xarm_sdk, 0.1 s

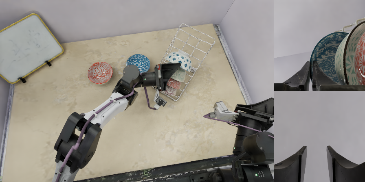R 233 -451 234, 81 -58 -10, 26 20 94, 31. L 430 -212 194, -8 -99 8, 34 -10 -93, 3. Camera 143 -16 738, 36 -4 -93, -15 -99 -1
right.set_servo_cartesian([233.5, -451.2, 234.2, 95.9, 18.3, 56.3])
right.set_gripper_position(307)
left.set_servo_cartesian([429.9, -211.9, 193.8, -85.1, 20.3, 176.9])
left.set_gripper_position(33)

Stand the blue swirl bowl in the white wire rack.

right.set_servo_cartesian([233.6, -451.2, 234.5, 95.9, 18.3, 56.3])
right.set_gripper_position(315)
left.set_gripper_position(158)
